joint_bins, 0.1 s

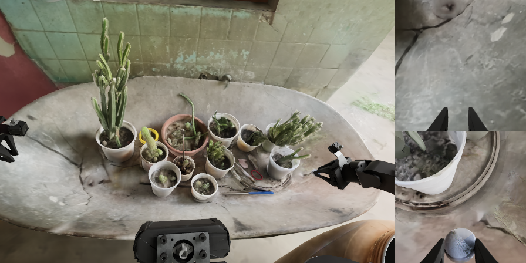R joints -50 88 76 -82 -73 35 22, 364 -513 111, 50 31 -81, 53 -85 0, 26. L joints 116 -71 -119 82 83 -79 -64, 368 416 251, 0 -18 -98, -100 -2 0, 17. Camera 46 8 720, 64 -12 -76, -9 -99 8

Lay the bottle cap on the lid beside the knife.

127 123 132 97 119 78 130 49 128 128 128 128 128 128 128 46
